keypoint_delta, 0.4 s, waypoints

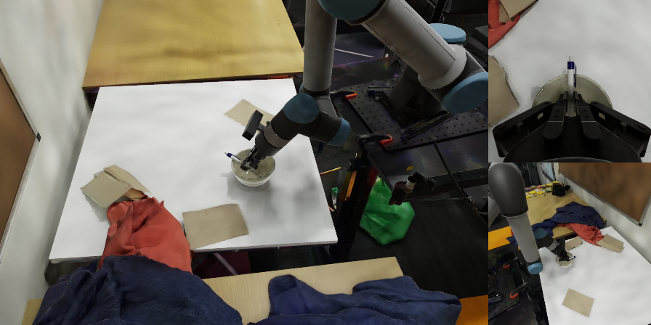R 9 854 814, -48 86 16, 30 0 95, 10. Camera 912, 0 72 69, 100 0 0

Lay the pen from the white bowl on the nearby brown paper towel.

R444426508605532475599532456
